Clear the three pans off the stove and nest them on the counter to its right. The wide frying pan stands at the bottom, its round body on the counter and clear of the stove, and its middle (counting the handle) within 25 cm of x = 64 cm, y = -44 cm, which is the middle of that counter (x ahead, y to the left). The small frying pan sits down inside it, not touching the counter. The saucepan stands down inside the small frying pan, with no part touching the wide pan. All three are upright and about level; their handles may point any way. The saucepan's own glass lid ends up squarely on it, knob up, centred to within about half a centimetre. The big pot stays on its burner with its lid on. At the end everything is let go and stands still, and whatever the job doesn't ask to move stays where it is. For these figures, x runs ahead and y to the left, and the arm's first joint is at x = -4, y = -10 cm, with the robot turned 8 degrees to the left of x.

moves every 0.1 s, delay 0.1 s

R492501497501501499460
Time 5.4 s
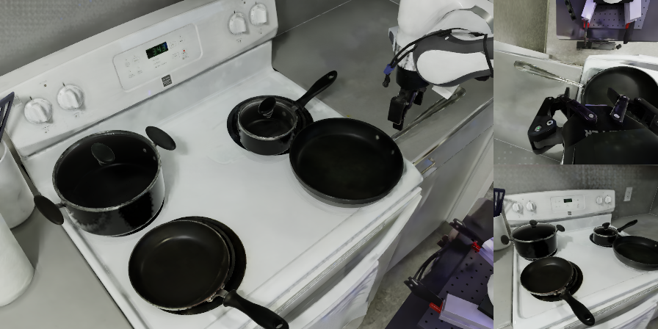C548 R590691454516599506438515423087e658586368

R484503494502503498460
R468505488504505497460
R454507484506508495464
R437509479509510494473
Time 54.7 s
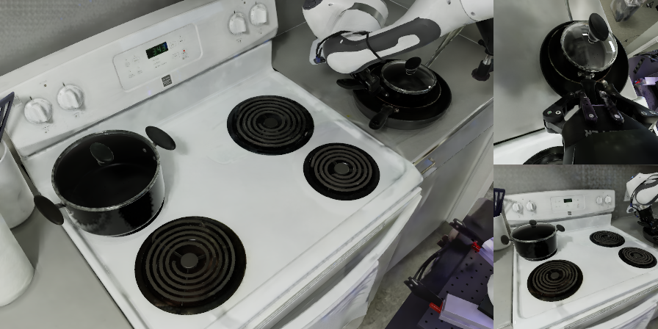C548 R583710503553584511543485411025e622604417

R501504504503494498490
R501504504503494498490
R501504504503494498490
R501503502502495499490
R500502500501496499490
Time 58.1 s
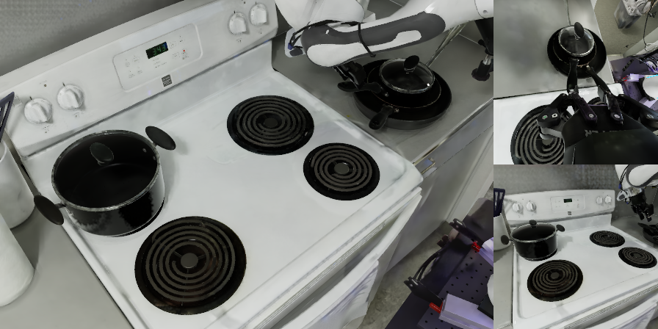C548 R565688485553583518550487414050e620598405

R495504497499503500500
R495505499
R496505501
R497504502
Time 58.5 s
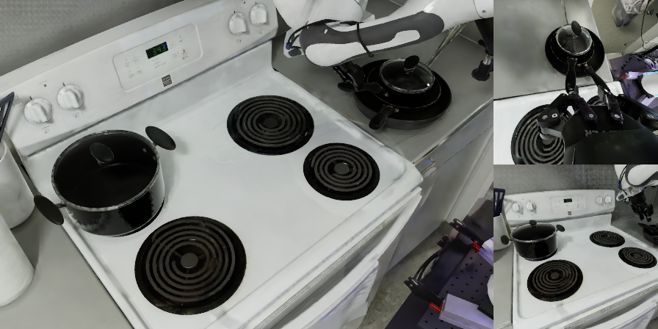C548 R564689484554583517548486413050e619599406

R499503502
hold
hold
hold
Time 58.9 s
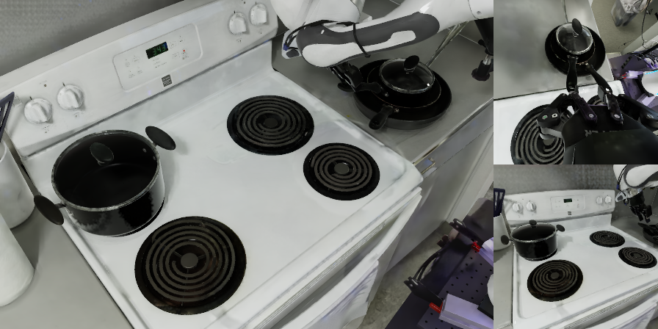C548 R563690485554583516548486413050e619599406

hold
hold
hold
hold
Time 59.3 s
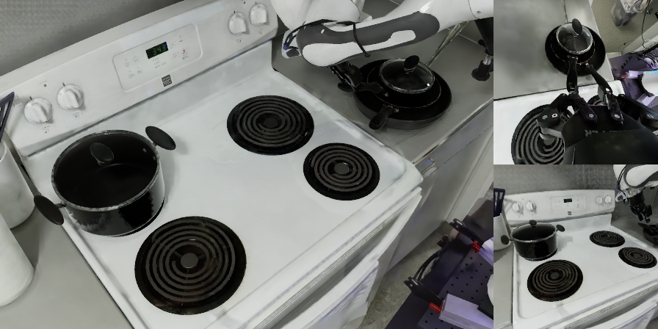C548 R563690485554583516548486413050e619599407

hold
hold
hold
hold
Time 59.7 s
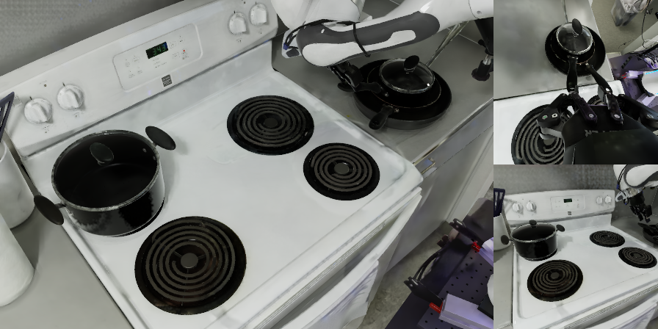C548 R563690485554583516548486413050e619599407

hold
hold
hold
hold
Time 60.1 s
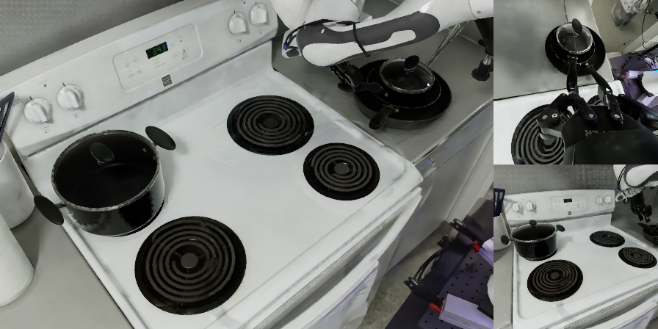C548 R563690485554583516548486413050e619599407

done
